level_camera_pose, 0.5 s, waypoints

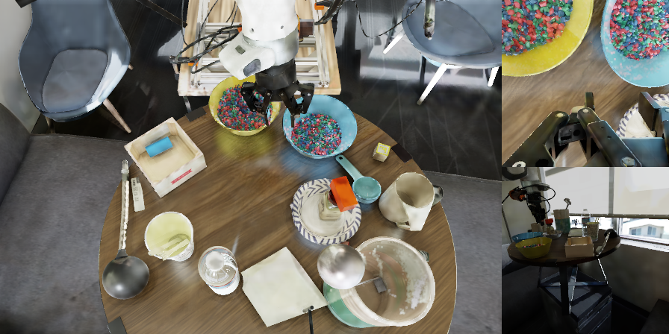R 59 576 398, 14 98 -15, 97 -17 -18, 50. Camera 719, 0 89 45, 100 0 0
R515644349514598485597483482050

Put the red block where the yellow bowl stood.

R541634315505599484597499523050
